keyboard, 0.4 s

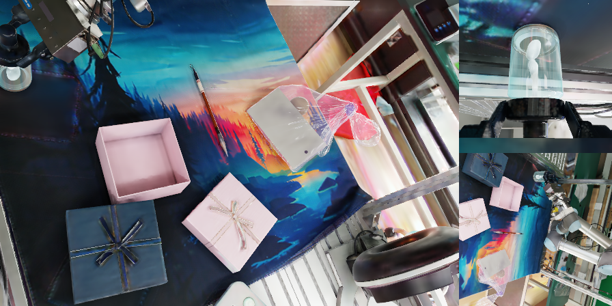R -149 658 473, -63 61 -47, 60 0 -80, 64. Camera 761, 35 83 43, 92 -39 0

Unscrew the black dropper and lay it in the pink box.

> r15 x4
